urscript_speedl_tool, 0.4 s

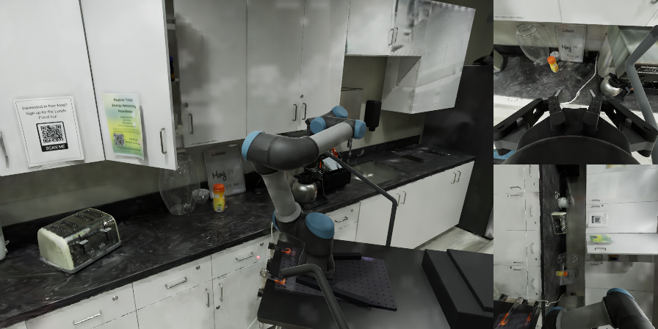R 295 425 1526, -44 72 54, 78 1 62, 55. Camera 901, 0 32 95, 100 0 0

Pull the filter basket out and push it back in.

speedl(in_tool([-0.004, 0.279, -0.067, 0.17, 0.45, -0.12]), a=5)
rq_move(90)
